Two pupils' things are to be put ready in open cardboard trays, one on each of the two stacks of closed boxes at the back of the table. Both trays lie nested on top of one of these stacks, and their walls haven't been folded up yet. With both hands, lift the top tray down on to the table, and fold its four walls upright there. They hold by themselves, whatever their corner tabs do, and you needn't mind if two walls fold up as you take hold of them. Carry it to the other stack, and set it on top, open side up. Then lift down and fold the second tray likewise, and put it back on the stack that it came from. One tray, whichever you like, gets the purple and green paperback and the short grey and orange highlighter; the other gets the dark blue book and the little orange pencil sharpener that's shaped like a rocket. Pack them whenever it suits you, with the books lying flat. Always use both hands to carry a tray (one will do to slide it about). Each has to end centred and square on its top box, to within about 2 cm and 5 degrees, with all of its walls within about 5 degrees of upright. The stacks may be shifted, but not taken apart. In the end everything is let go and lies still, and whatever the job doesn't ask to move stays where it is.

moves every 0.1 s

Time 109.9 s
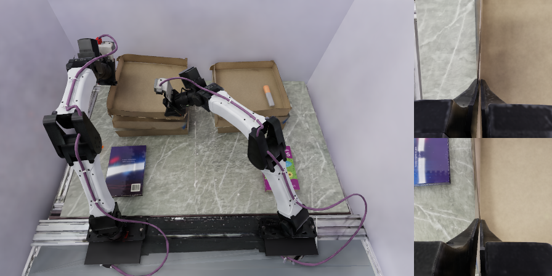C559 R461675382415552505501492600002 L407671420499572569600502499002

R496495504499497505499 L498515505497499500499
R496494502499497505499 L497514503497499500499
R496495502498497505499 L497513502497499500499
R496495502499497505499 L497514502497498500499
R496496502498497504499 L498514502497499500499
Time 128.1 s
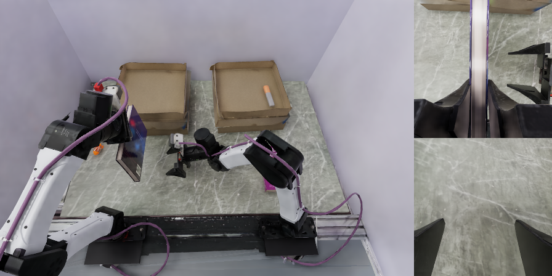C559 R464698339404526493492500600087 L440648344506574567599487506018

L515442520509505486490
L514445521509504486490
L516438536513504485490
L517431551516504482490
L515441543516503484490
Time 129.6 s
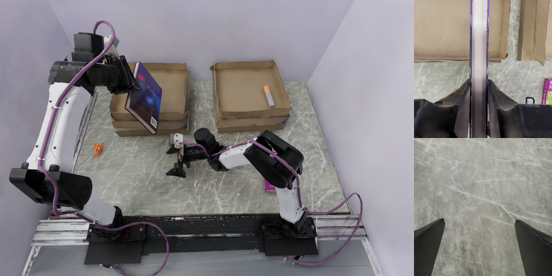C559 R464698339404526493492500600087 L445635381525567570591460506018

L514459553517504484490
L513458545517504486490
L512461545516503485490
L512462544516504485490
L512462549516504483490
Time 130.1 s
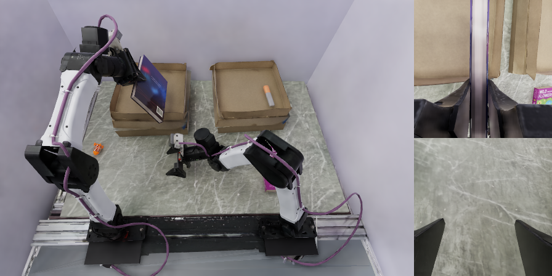C559 R464698339404526493492500600087 L446639395531565570587452506018

L511461554518504484490
L509461552518504485490
L509458550520504486490
L509453548521504487490
L508455549523504488490
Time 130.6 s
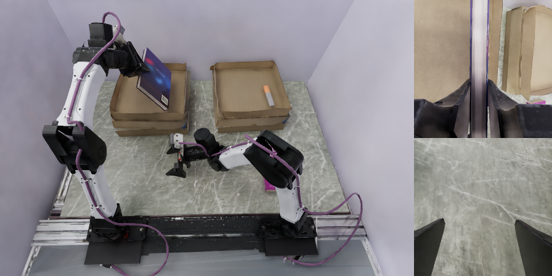C559 R464698339404526493492500600087 L446644412535560572583445506018

L507459550525504489490
L506460542524504490490
L506472529519504491490
L506482517515504492490
L507490509512505492490
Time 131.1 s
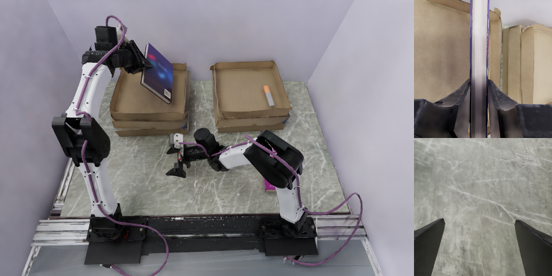C559 R464698339404526493492500600087 L446652422536555575581442504018

L507496503508505493490
L507486501509504493490
L507474504512504493490
L507471503511504493490
L507474501509503494490
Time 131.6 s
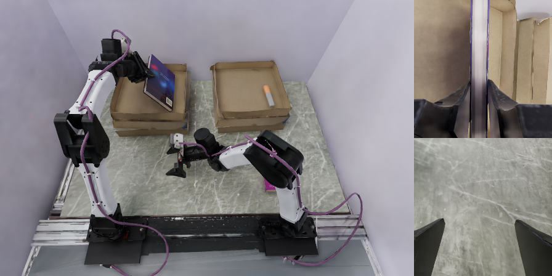C559 R464698339404526493492500600087 L446662422538557573581441504018

L506478500507503494490
L506481500506503494490
L506483499505503495490
L506485498504503495490
L506487498503502495490
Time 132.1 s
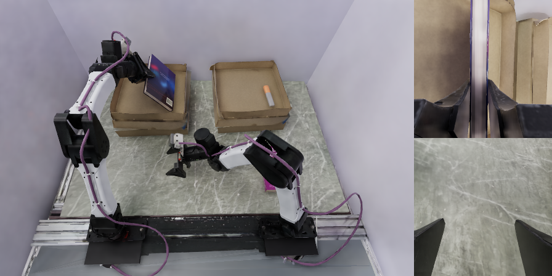C559 R464698339404526493492500600087 L446662423539555574580440503018

L506490497502502495490
L506492497502502496490
L506493497501502496490
L506492497501502496490
L506492497501502496490
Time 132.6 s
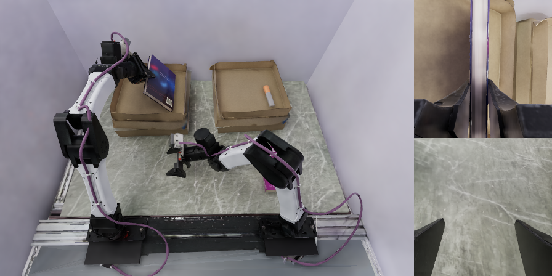C559 R464698339404526493492500600087 L446663423539555574579439503018

L506492497501502496490
L506492497501502497490
L505492497501502497490
L505492498501502497490
L504492498501502497490
L505492498501502498490
L504492498501502498490
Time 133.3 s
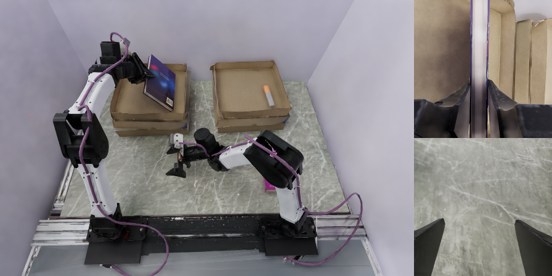C559 R464698339404526493492500600087 L446663423540554574578438504018

L504493498501502498490
L504493498501502498490
L504493498
L504493498
L504494498
L503494498
L501494499
L500495500
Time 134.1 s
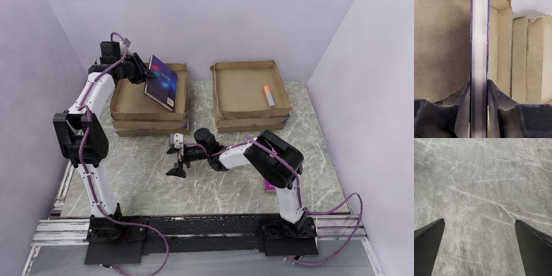C559 R464698339404526493492500600087 L447662422543554573577436502018

L500495501
L499495501
L499495501
L499495501
L499495501
L499495501
L499495501
L499496501
L499496502
L498497502
L498497502
L498497502
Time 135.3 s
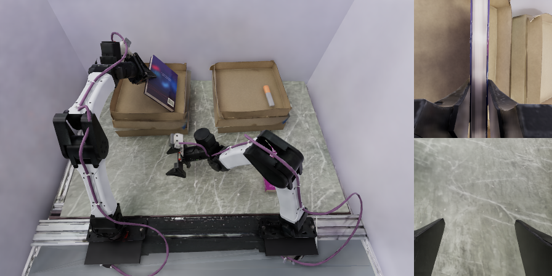C559 R464698339404526493492500600087 L448662422543554572577436502018

R513497502497506500478 L493502505505500501531
R526494504494512500478 L488507508507501501531
R539491504492516499483 L483517508507501501528
R542478510494518501500 L479529508504501501500
R540467513496518503500 L473541507
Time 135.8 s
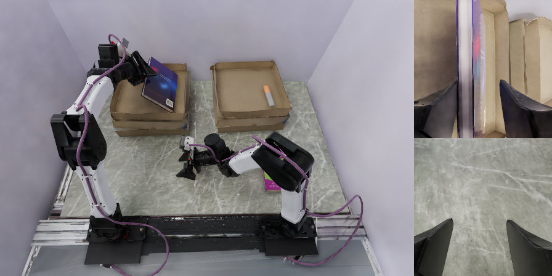C559 R476702337405531502505510599066 L445662422543549575576435498048

R540470512496517503500 L471548506
R541478508495516501500 L475550503498501502500
R543484506494516500500 L479552501497502502500
R544486505493516499500 L482550499495503502500
R545489503492515499500 L483551498494504502500
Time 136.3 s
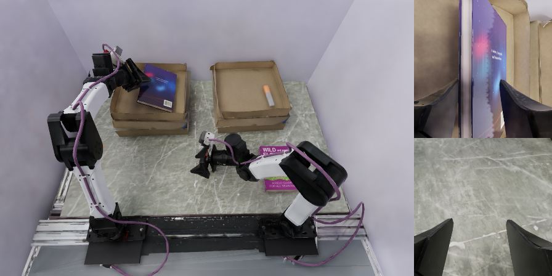C559 R492695338406531517523516596066 L438670422542549576576435499048

R546491503491515498500 L480550494490503501500
R546495501490515498500 L478553491487502500500
R546498499490515497500 L481538487486501500500
R545500497490514497500 L487523483486501500500
R533502498492510497500 L492522485486502501500
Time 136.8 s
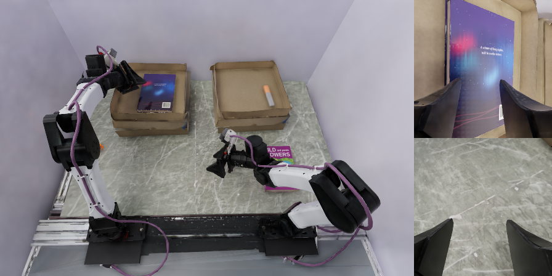C559 R509692339411534531539524589066 L433671419543552574576435502048

R527503498493508497500 L493505492493502502500
R522505497493507497500 L492490499500502503500
R525506495492507498500 L491481503505501503500
R526503496493507498500 L490474506507501503500
R525501496494507499500 L489476506509501504500
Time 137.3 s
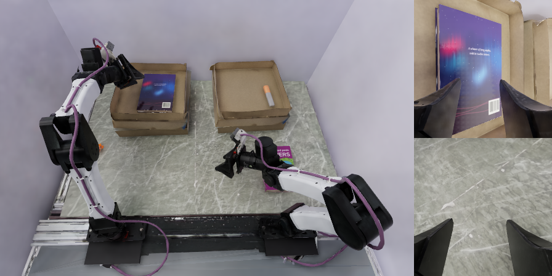C559 R518693339415537537549528583066 L433661420543547577576435497048

R524502495494506499500 L489481508511501504500
R523503492493505499500 L489489507511500504500
R523504492493505499500 L488493508512500504500
R529503491492506499500 L497510499511502505500
R535503490491508499500 L504526490509504505500
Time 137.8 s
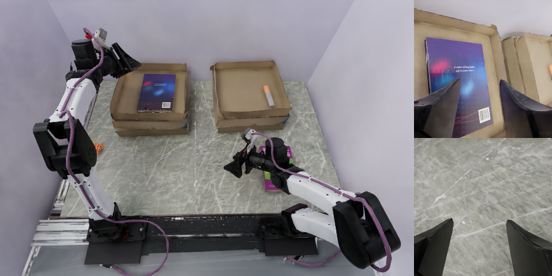C559 R527693339420540545557531576066 L433648420543533584577439484048

R537503490491508499500 L516536483507506506500
R535503489491507499500 L526534482506508507500
R528506487492504499500 L530527485507509507500
R526507487492503499500 L535523484507510507500
R524505488493503499500 L534524483506510507500
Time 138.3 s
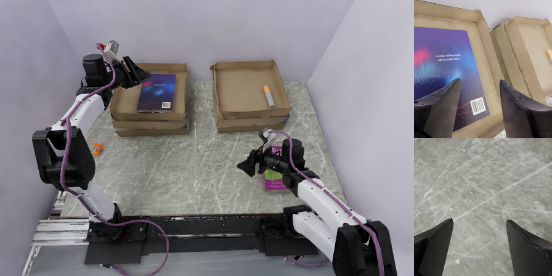C559 R540692340427543553568536564066 L445652411550526583577444470048

R525504489494503499500 L534527482505509508500
R516502490496501500500 L522528489503506507500
R516499492497501500500 L523529489502506507500
R517497493498501500500 L524530488503506507500
R523496495498504500500 L529533484503507507500
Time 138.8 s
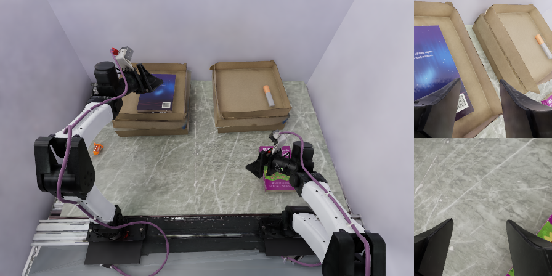C559 R550694338432547557574539555066 L458651403558520579575450457048

R516494496 L522533489501505507500
R515491497500501500500 L524530490502505507500
R517489499500501499500 L523530490503505508500
R524488501500504499500 L528533485503506508500
R517489500 L521533490501504508500
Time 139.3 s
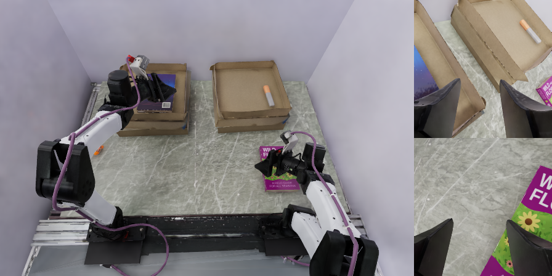C559 R559693339439549563580539546066 L471652395567516572570457444048

R515492498499501500500 L522532490502504508500
R516493497498502500500 L522532491502503508500
R523492499498504500500 L527534487503504509500
R517491499 L521533491501502508500
R516492499499502501500 L522533491502503508500
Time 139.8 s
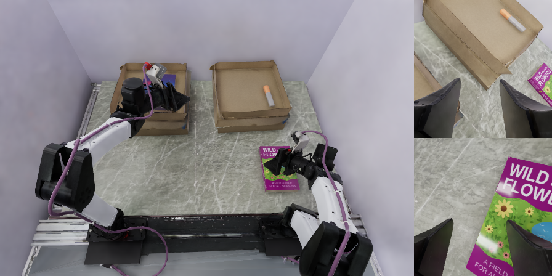C559 R568693340446552566584539537066 L484653387575513565565464433048

R517492499498502501500 L522533492503502509500
R523492500498505501500 L527535489503503510500
R517491500 L521534492501502509500
R516491500500503500500 L522534491502503509500
R517492500499503500500 L521534492503503509500
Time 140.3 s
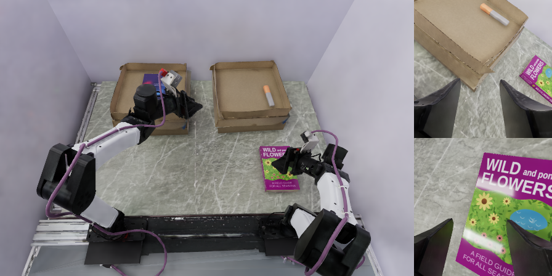C559 R576694340453555569588540528066 L496654380580511559560471425048

R524492502498505500500 L527535489504504510500
R518492501499503500500 L522535492502503509500
R519494500499503500500 L524535491503503509500
R520495500499504500500 L523537492503503509500
R526495501498507500500 L529539490504504510500
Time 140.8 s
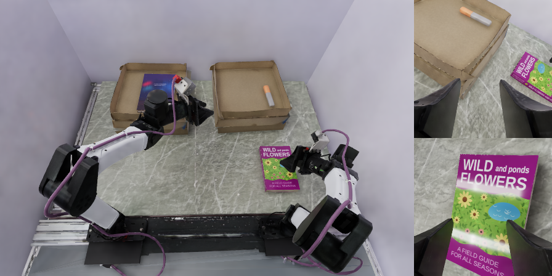C559 R585694341460558571590540518066 L507652372585508551552480417048

R520494501499505500500 L524540493502503510500
R519495500499504500500 L526544494501503510500
R520497500498505500500 L527548496501503510500
R524498500497506501500 L533551494502504510500
R518497500497504501500 L526550498501503510500
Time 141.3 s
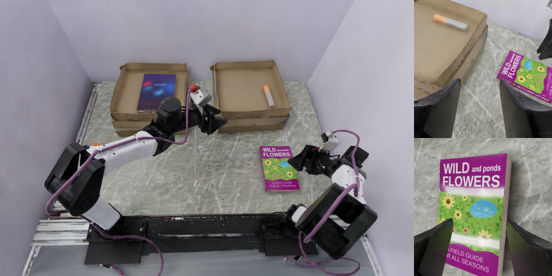C559 R593695342466559573590542508066 L520653363591506541542488410048

R511495500 L527551498501504510500
R504494499 L526551499502504509500
R501495498 L532554497503505509500
R501495498 L537559492503507510500
R501495498 L537561491503508510500
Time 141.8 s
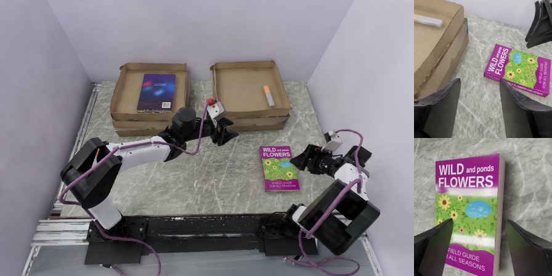C559 R595694342467560573590542507066 L531662356595508531532493405048

R501495499 L535559494503507510500
R501497499 L525550501503504508500
L525551499503505508500
L526553496503506508500
L532558492503508509500
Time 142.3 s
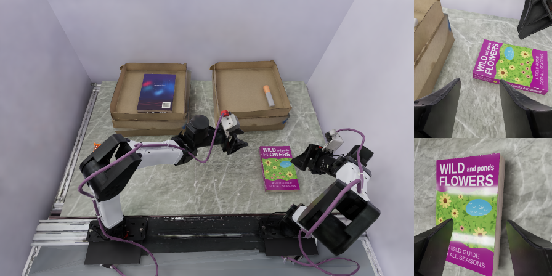C559 R595693341466560572590542507066 L541670351597509523523498403048

L526556493502507509500
L526558492502507510500
L525558492502507509500
L528559492503508509500
L523559493502506509500
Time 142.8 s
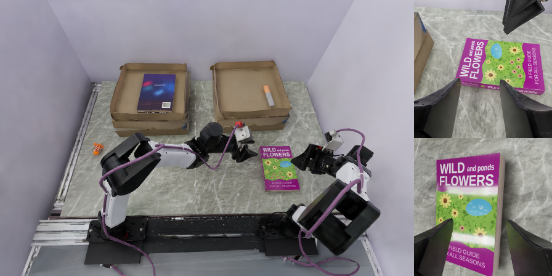C559 R595693341466560572590542507066 L551679346598512513513502401048

L520558492501506510500
L517553495500504509500
L516549499500503508500
L514550499500502508500
L511552499499502509500
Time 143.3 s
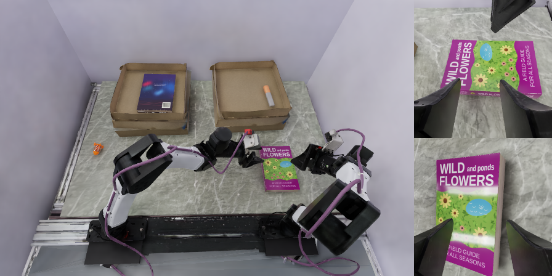C559 R595693341466560572590542507066 L558684342599514507507504400048

L509551500499502508500
L507549501499501508500
L506548501499501508500
L506548500499501508500
L507547500499501508500
